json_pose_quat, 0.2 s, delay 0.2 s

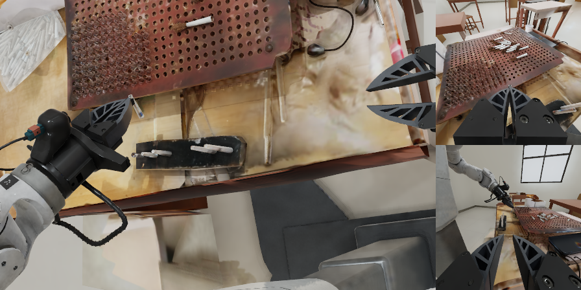R 225 -146 141, 12 97 -21, 99 -12 -1, 17. L 302 205 103, 65 -36 -67, -50 -87 -1, 4. Camera 110 -236 709, 16 45 -88, -13 -88 -47
{"right": {"position": [0.225, -0.146, 0.141], "rotation": [0.418, -0.584, -0.513, -0.470], "gripper": 0.017}, "left": {"position": [0.302, 0.205, 0.103], "rotation": [0.098, 0.882, -0.237, 0.395], "gripper": 0.004}}

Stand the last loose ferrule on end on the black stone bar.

{"right": {"gripper": 0.018}, "left": {"position": [0.247, 0.163, 0.098], "rotation": [0.165, 0.784, -0.234, 0.551], "gripper": 0.002}}
